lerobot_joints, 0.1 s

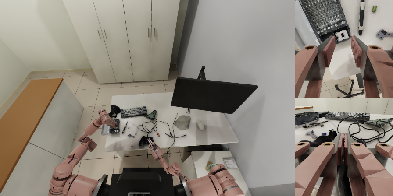R joints -107 99 54 -106 -59 21 51, 375 -35 60, 85 48 -23, 49 -87 -2, 2. L joints -135 -82 120 -99 -36 119 -43, 474 297 135, 12 -3 -99, -25 -97 0, 28. Camera -53 -36 1205, 64 2 -77, 1 -100 -1
{"right_j1.pos": -106.6, "right_j2.pos": 98.8, "right_j3.pos": 54.1, "right_j4.pos": -106.1, "right_j5.pos": -58.7, "right_j6.pos": 20.7, "right_j7.pos": 51.0, "right_grip.pos": 3, "left_j1.pos": -135.1, "left_j2.pos": -82.1, "left_j3.pos": 120.1, "left_j4.pos": -99.0, "left_j5.pos": -36.0, "left_j6.pos": 119.0, "left_j7.pos": -43.0, "left_grip.pos": 34}

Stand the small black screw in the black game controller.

{"right_j1.pos": -103.0, "right_j2.pos": 97.2, "right_j3.pos": 55.2, "right_j4.pos": -104.7, "right_j5.pos": -54.9, "right_j6.pos": 21.5, "right_j7.pos": 50.5, "right_grip.pos": 0, "left_j1.pos": -135.1, "left_j2.pos": -82.1, "left_j3.pos": 120.1, "left_j4.pos": -99.0, "left_j5.pos": -36.0, "left_j6.pos": 119.0, "left_j7.pos": -43.0, "left_grip.pos": 35}
